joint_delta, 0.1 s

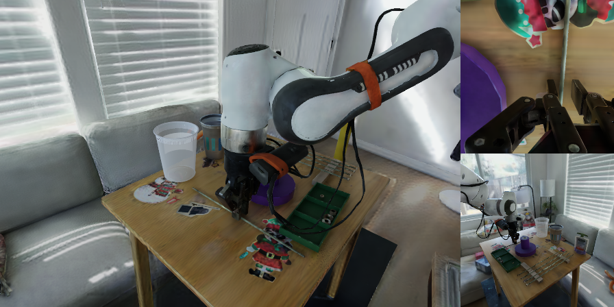R joints 126 -24 -108 -112 -26 118 42, 578 109 19, -1 1 -100, 22 97 0, 23. Camera 380 534 424, 41 -77 -48, -88 -48 2

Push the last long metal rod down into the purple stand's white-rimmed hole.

R497503500489497513506501
